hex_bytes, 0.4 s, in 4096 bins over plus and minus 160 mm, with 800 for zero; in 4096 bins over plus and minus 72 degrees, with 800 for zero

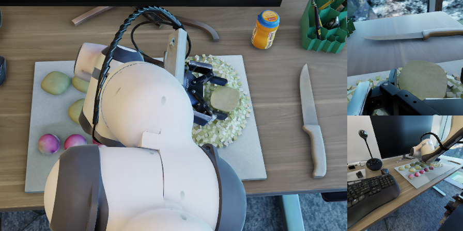R 168 799 556, 95 32 -4, -6 6 -100, 89. Camera 861, 5 84 54, 100 -6 0

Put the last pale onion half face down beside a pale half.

8017F67F58008008000C4
